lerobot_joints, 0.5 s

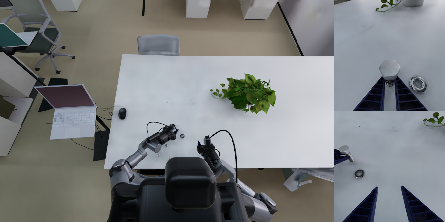R joints 7 -51 29 -133 9 48 -37, 365 -225 121, 81 13 -57, 16 -99 0, 46. L joints -37 24 -50 -69 63 9 119, 486 -53 55, 58 -69 -43, -77 -63 -2, 19. Camera 48 51 1256, 45 -2 -89, -2 -100 1
{"right_j1.pos": 6.9, "right_j2.pos": -51.2, "right_j3.pos": 29.4, "right_j4.pos": -132.8, "right_j5.pos": 8.7, "right_j6.pos": 48.2, "right_j7.pos": -36.5, "right_grip.pos": 45, "left_j1.pos": -37.3, "left_j2.pos": 24.3, "left_j3.pos": -50.1, "left_j4.pos": -69.0, "left_j5.pos": 63.0, "left_j6.pos": 9.2, "left_j7.pos": 118.9, "left_grip.pos": 18}

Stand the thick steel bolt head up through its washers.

{"right_j1.pos": 6.9, "right_j2.pos": -51.2, "right_j3.pos": 29.4, "right_j4.pos": -132.8, "right_j5.pos": 8.7, "right_j6.pos": 48.2, "right_j7.pos": -36.5, "right_grip.pos": 45, "left_j1.pos": -26.5, "left_j2.pos": 16.0, "left_j3.pos": -39.9, "left_j4.pos": -75.9, "left_j5.pos": 45.4, "left_j6.pos": 16.6, "left_j7.pos": 115.5, "left_grip.pos": 0}
